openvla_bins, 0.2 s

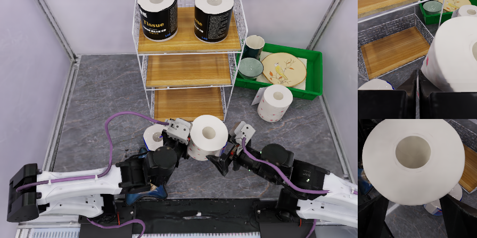R 114 82 767, -76 -41 51, 62 -70 36, 77. L 25 37 798, 43 -72 55, 90 37 -23, 0. Camera 956, -3 -49 -87

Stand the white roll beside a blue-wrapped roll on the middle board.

119 97 125 132 115 133 231 117 98 124 130 126 122 0
